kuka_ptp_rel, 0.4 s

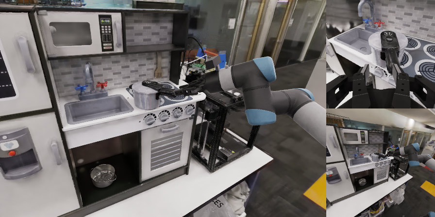R joints -201 -99 88 -134 -51 -23, 599 76 639, 82 36 -44, 39 -92 -2, 42. Camera 143 555 920, 66 -57 -48, -63 -77 4

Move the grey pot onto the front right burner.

PTP_REL {A1 -0.75, A2 1.09, A3 -1.07, A4 0.12, A5 1.30, A6 -1.05}
GRIP(41.6)
